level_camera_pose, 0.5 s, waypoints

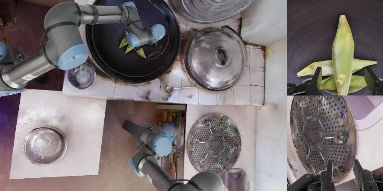R 736 1132 -535, 46 74 49, -52 67 -53, 35. L 345 1236 384, -3 100 4, -76 1 -65, 67. Camera 1551, 28 96 4, 96 -28 0
R684783116546574549448567447035 L586809346497600504424501435067

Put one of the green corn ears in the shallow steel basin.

L586826346497600504424500435067
